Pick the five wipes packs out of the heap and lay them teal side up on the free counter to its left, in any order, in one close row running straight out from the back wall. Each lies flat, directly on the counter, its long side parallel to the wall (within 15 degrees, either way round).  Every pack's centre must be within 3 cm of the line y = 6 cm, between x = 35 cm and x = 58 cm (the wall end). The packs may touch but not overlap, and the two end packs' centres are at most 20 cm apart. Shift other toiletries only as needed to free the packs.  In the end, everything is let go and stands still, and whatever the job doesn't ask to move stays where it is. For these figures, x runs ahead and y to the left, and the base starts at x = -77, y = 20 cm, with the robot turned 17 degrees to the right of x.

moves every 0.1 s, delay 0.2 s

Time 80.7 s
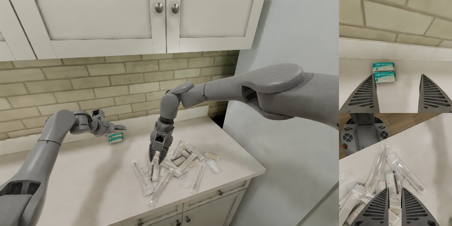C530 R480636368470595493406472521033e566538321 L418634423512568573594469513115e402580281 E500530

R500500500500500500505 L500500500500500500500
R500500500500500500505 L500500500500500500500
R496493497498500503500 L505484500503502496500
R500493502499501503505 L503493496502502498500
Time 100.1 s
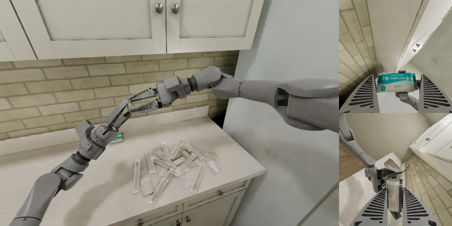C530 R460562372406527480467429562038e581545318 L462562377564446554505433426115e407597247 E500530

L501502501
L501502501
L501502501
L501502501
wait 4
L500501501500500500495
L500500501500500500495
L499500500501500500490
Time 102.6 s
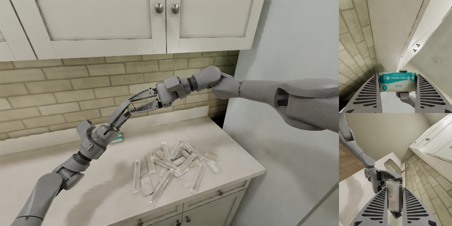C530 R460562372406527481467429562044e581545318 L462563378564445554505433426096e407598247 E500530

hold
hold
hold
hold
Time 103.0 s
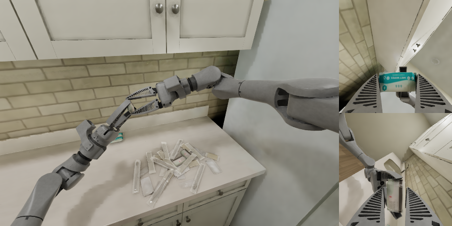C530 R459562372406527481467429562057e581544318 L462563378564445554505433426096e407597247 E500530

R501500501 L499500501
R502499501 L498499500
R509489503 L493492499
R516480505 L489486497
R519474507 L488483496
R520473507 L488483496
R512483506 L493491498
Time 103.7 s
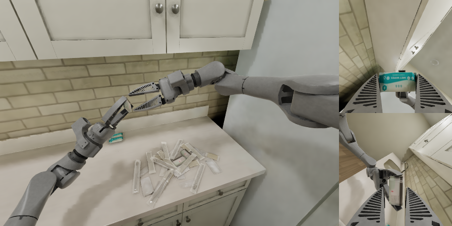C530 R465556373406527480467429562057e582542318 L458557376564445554505433426096e405596246 E500530

R505494504
hold
hold
hold
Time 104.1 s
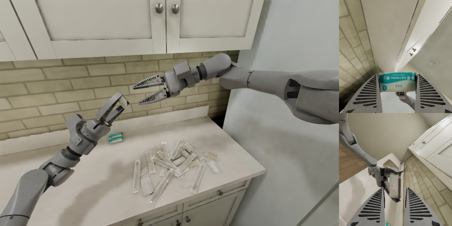C530 R468551375406527481467429562057e584540318 L456555376564445554505433426096e404595246 E500530

hold
L501503503499500501500e500500501
L505509509497499502500e501501502
L510518518494498505500e501501505
L515528526492498508500e502501509
L518535532490497510500e502501512
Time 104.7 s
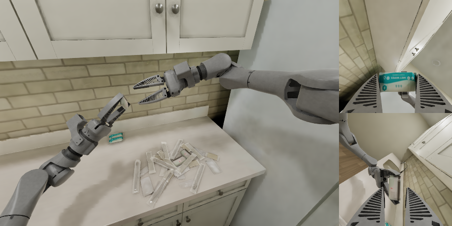C530 R468551375406527481467429562057e584540318 L458559379565450557508430429096e404595246 E500530

L518544537487496512500e503501514
L518552539486495514500e503501515
L516559541485494516500e503500518
L510565541484493518500e504500519
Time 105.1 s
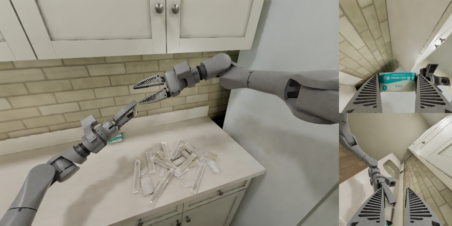C530 R468551375406527481467429562057e584540318 L465578393568473568525421444096e405595251 E500530

L504568538484492520500e504499520
L497569535484492521500e504499521
L487568532484491523500e504498522
L478566528485489524500e505497522
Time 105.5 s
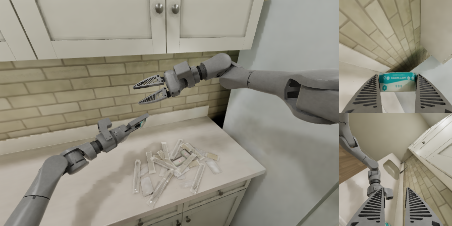C530 R468551375406527481467429562057e584540318 L467608408562510578553421468096e407595258 E500530

L469559523486489524500e505497521
L461552519487489524500e505496522
L455543516489488524500e504495521
L450534512490488524500e504495520
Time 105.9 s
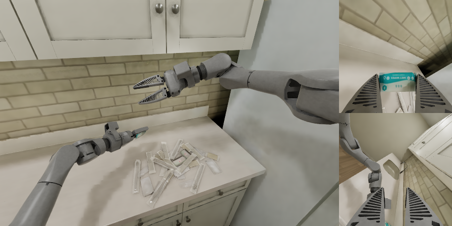C530 R468551375406527481467429562057e584540318 L454635417539546580581441494095e408594266 E500530

L445524508491488524500e504495519
L446513505493489522500e504495518
L449505503494490520500e504495516
L453500501495490518500e504495515
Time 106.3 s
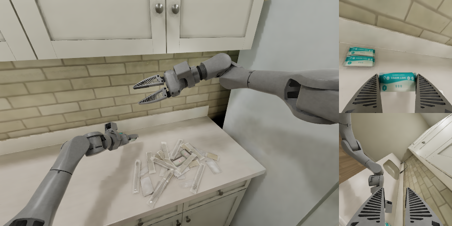C530 R468551375406527481467429562057e584540318 L432647420506564576595472516095e410592273 E500530

L459495501496491516500e503495513
L467493500497493513500e503496511
L475492501498495509500e502497508
L486495501499497505500e501499505
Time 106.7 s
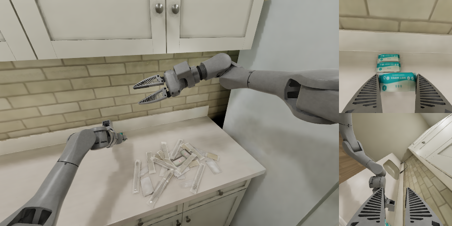C530 R468551375406527481467429562057e584540318 L414647419482568571596496529095e411591277 E500530

L495497502e501500502
L499499502
hold
hold
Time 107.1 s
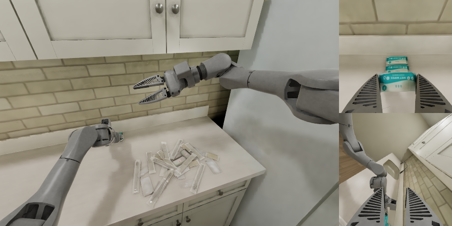C530 R468551375406527481467429562057e584540318 L411646419477568570595500531095e412590279 E500530

hold
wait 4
R499507501499500498500e499499501
R496527500497501492500e496500502
R493554499495501485500e493501502
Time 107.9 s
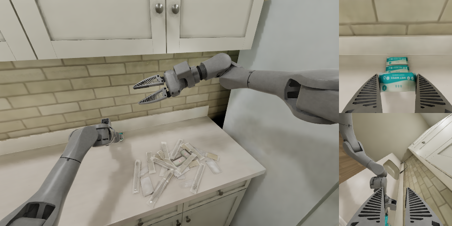C530 R468552375406527480466429562057e583540318 L411645419477568570595500531095e412590279 E500530

R493578498493502479500e488502503
R500598497493503472500e484502504
R510608498493505468500e482502504
R523613499495506465500e480502504
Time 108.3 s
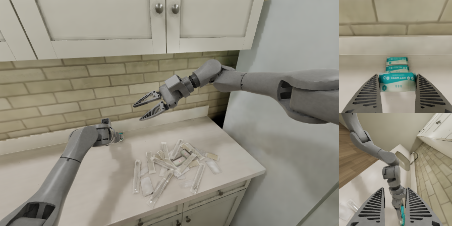C530 R467581374417552480450448569057e579540319 L411645419477568570595500531095e412590279 E500530

R537610503498507463500e478502504
R550600509501507463500e477501503
R560586515505507463500e477501503
R565567523509507465500e479501502
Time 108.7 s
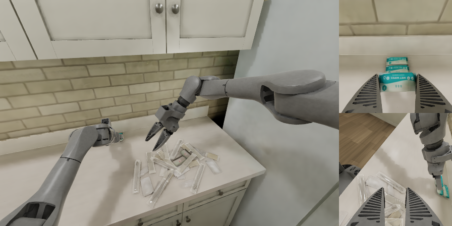C530 R482627375452586483439481577057e572541320 L411645419477568570595500531095e412590279 E500530

R564549526510507469500e481501501
R558532529511506473500e482500501
R548517529511505479500e485500501
R535508524509503484500e490500500
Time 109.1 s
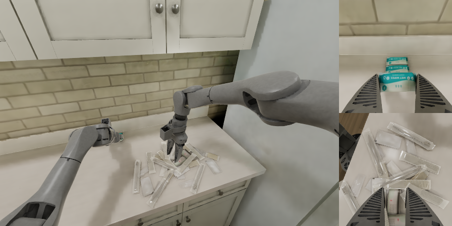C530 R509649384494600497442499582057e565541321 L411645419477568570595500531095e412590279 E500530

R521503516506501490500e493500500
R508501508503500496500e498500501
R504501503
R503501502
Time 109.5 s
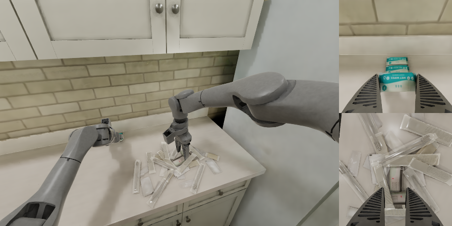C530 R518651391508599506445500583057e561541321 L411645419477568570595500531095e412590279 E500530

R502500503
R502500504
R502501503
R502501502
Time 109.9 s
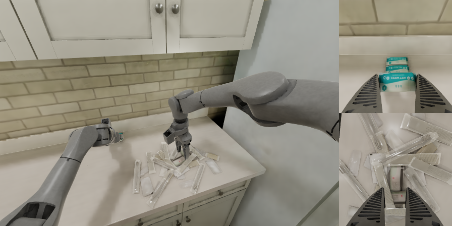C530 R518651391509599506445500583057e561541321 L411645419477568570595500531095e412590279 E500530

hold
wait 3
R499503502500500500495 L500506501497501499500
R498505504500500500495 L499513502494501498500
R497507502499500500490 L500514503493500497500
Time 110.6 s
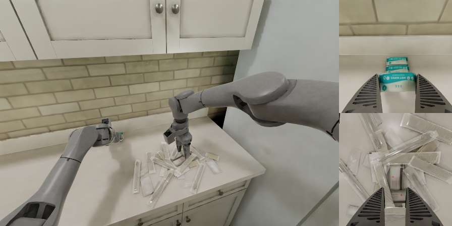C530 R519651392509599507445499584055e560542321 L410646419477569569595500531095e412589280 E500530

R497507499499500500491 L502510503495500498500
R496507500499500500494 L503509503495501498500
R496506501 L502512502494501497500
R495507500e491505498 L501511503494500497500
